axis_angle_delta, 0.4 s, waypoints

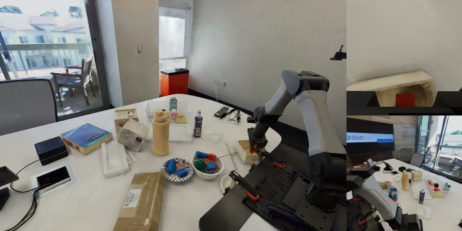R 299 -312 32, 22 -25 -94, -75 -66 0, 25. Camera 45 528 621, 66 -59 -46, -66 -75 3

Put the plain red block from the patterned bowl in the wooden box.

position: 0.1 -0.4 0.1; rotation: -0.77 -0.63 -0.04 0.7; gripper: 0.0
